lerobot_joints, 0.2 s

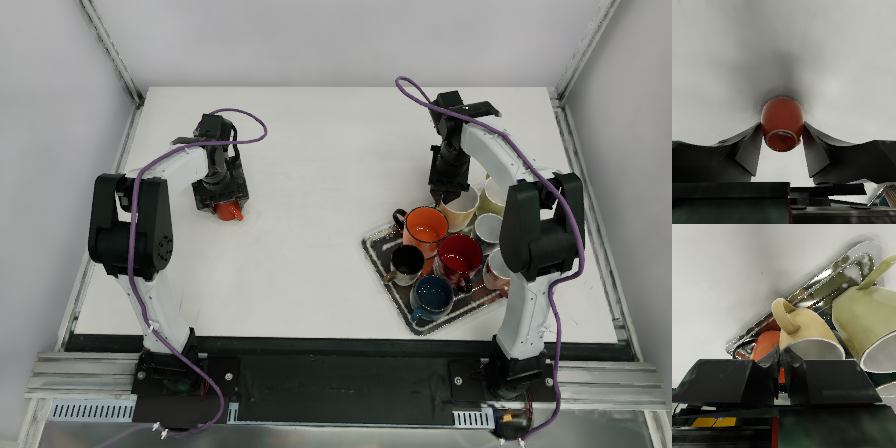R joints 14 112 94 -64 4 26, 362 -205 88, 15 -3 -99, -20 -98 0, 7. L joints -6 109 74 -36 -8 -24, 384 275 27, 30 11 -95, 30 -95 -2, 61. Camera -182 -6 940, 49 3 -87, 2 -100 -2
{"right_j1.pos": 14.5, "right_j2.pos": 112.3, "right_j3.pos": 93.5, "right_j4.pos": -63.5, "right_j5.pos": 3.8, "right_j6.pos": 25.8, "right_grip.pos": 7, "left_j1.pos": -6.3, "left_j2.pos": 108.7, "left_j3.pos": 73.5, "left_j4.pos": -35.7, "left_j5.pos": -7.9, "left_j6.pos": -23.6, "left_grip.pos": 67}

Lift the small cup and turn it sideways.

{"right_j1.pos": 14.5, "right_j2.pos": 111.3, "right_j3.pos": 92.3, "right_j4.pos": -63.2, "right_j5.pos": 3.7, "right_j6.pos": 25.7, "right_grip.pos": 21, "left_j1.pos": -5.9, "left_j2.pos": 108.7, "left_j3.pos": 73.8, "left_j4.pos": -36.3, "left_j5.pos": -7.5, "left_j6.pos": -23.8, "left_grip.pos": 21}
